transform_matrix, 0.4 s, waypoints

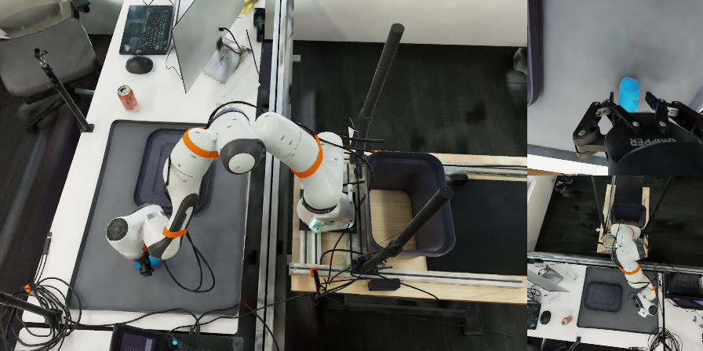R 599 244 29, -3 0 -100, -31 95 1, 72. Camera 152 607 1468, 3 -46 -89, -100 -7 0
matrix: -0.951 -0.307 -0.027 0.599 -0.307 0.952 0.000 0.244 0.026 0.008 -1.000 0.029; gripper: 0.072

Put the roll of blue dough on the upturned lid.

matrix: -0.957 -0.290 0.000 0.608 -0.290 0.957 -0.001 0.246 0.000 -0.001 -1.000 0.021; gripper: 0.012
